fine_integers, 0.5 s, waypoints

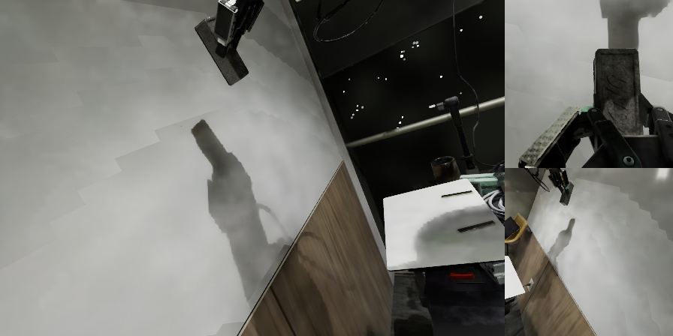R 523 153 575, 88 -12 -47, 1 97 -23, 44. Camera 247 609 428, 60 -78 -18, -76 -49 -43
52325,15256,57535,-1350,20608,-2510,4395

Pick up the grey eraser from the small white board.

41859,8997,43093,-1594,27142,-2052,408
